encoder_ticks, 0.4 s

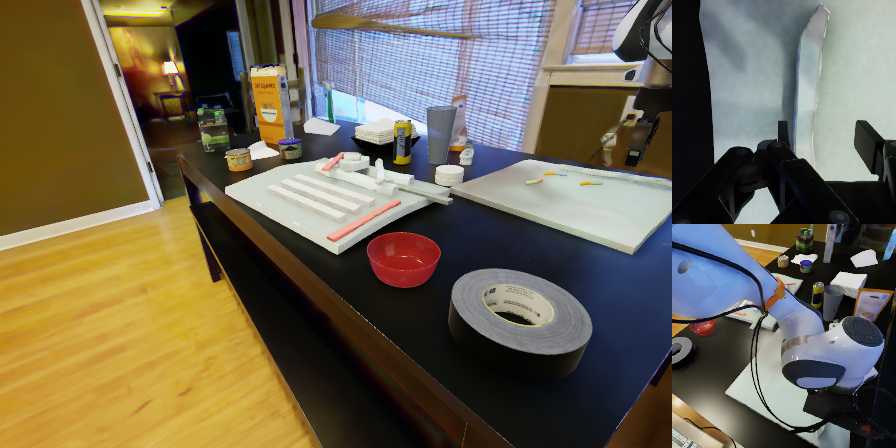R joints -51 39 -7 -105 8 143 -65, 344 -537 74, -1 1 -100, -6 100 1, 52. Camera 180 503 337, 71 -53 -46, -62 -78 -6
1466,2493,1973,858,2137,3675,1303,52

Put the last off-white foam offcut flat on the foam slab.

1462,2544,1980,885,2143,3710,1301,52
